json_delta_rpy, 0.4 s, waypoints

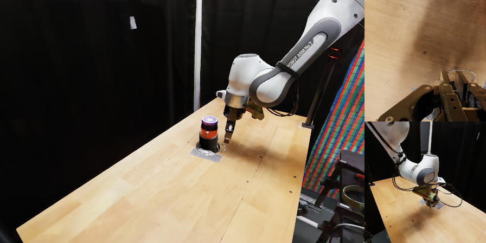R 605 59 39, 8 3 -100, -37 93 0, 15. Camera 350 671 473, 56 -68 -48, -77 -63 0

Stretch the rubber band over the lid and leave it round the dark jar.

{"arm": {"position": {"x": -6.8, "y": 13.5, "z": -0.3}, "rotation": {"roll": 4.2, "pitch": -10.1, "yaw": -0.4}, "grip": 0.09}}
